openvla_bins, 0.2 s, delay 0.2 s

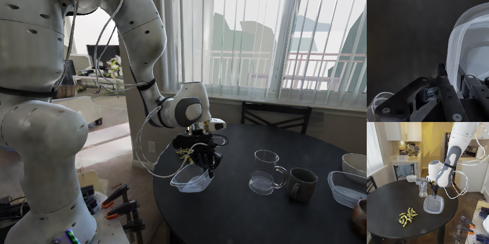R 95 196 748, 19 95 26, -80 0 60, 17. Camera 584, 0 -92 -40

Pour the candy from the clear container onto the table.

134 142 129 143 119 148 47
